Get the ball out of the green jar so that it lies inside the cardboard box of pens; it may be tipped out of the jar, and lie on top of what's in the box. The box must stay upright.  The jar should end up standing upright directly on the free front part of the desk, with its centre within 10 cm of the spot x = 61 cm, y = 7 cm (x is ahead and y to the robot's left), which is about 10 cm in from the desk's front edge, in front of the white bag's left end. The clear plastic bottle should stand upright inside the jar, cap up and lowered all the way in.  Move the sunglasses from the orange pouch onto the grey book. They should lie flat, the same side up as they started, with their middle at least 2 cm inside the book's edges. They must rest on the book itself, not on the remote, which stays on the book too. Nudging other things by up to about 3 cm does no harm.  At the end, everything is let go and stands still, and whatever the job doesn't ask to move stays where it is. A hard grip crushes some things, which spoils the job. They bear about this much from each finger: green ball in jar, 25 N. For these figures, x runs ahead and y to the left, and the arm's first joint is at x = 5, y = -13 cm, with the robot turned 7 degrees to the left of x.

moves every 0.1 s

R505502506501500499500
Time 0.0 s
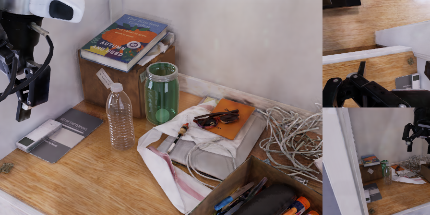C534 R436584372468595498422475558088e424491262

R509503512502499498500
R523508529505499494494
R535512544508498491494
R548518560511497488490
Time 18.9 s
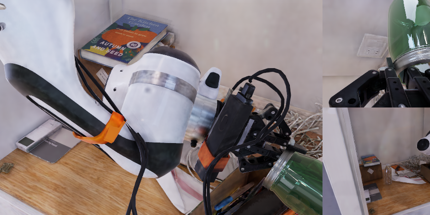C534 R561612375594534491465591478013e431518321

R516488476495503485490
R511481487497501488490
R508476493499500490490
R506473496500500492490
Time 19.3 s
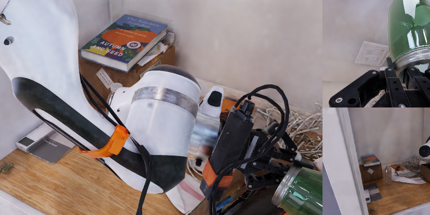C534 R563615371595529489469592475013e430522325

R506472497501500492490
R505472497501501492490
R505473497501501493490
R503478497501500494490
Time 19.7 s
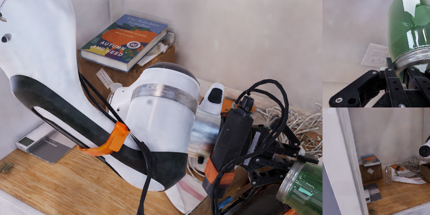C534 R564611371596524489474593475013e429522325

R501485498501500497490
R500492498
R498497497
R498501497
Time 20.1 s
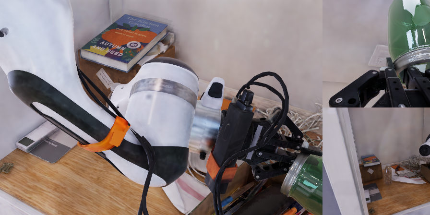C534 R565608371597522489476594476013e429521324

R498502497
R498502498
R499502500
hold
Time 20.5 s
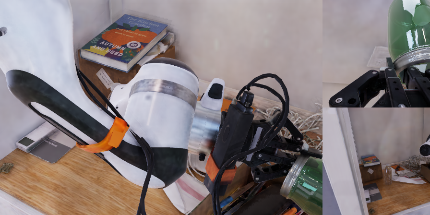C534 R565608370597522489476594476013e429520323

hold
hold
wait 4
R500502501498500498490
R499504502497500497490
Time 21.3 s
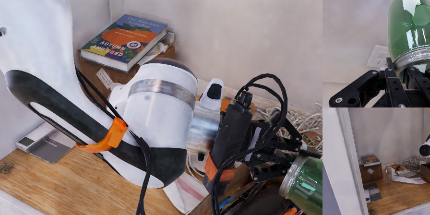C534 R564608370597522489476594476013e429521324

R496509505493500493490
R495514507489500489490
R494517508487500487490
R494518511486499486490
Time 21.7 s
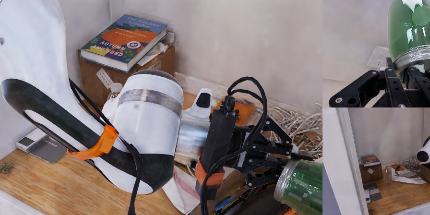C534 R561611371598513487483593468013e427524326

R497514512488499486490
R500509512489499487490
R501505510491500489490
R502504508492501490490
